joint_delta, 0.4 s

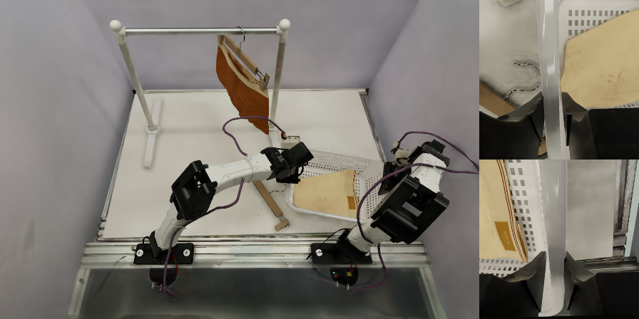R joints -43 87 62 -58 -11 -30, 196 -470 95, 21 5 -98, -20 -98 -9, 20. L joints -63 121 101 -41 -14 -52, 248 -139 101, 43 -31 -85, -18 -95 25, 17. Camera -169 39 971, 50 1 -87, 0 -100 -1

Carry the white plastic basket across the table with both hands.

R599482629357507496480 L471406466402453380483
